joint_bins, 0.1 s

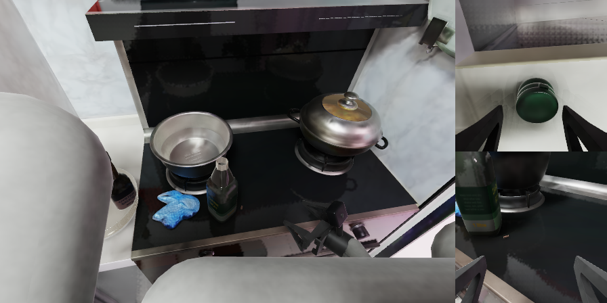R joints 28 76 -25 -124 26 -31 -2, 360 -134 94, 72 67 -16, 68 -73 0, 82. L joints -36 92 -89 -88 -6 -7 -19, 171 499 24, -1 0 -100, -99 -11 1, 54. Torso joints 703. Base. Camera 62 60 637, 70 -1 -72, 0 -100 2

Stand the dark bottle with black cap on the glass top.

128 128 128 128 128 128 128 232 120 138 126 119 127 127 122 155 128 128 128 128
